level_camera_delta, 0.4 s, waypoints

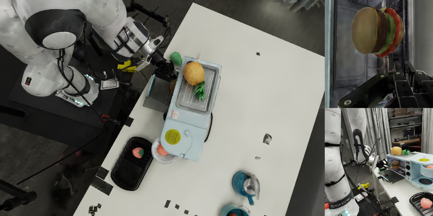R 57 854 366, 67 47 -58, -48 86 15, 13. Camera 947, 0 97 23, 100 0 0

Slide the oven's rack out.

R474498508500498499488
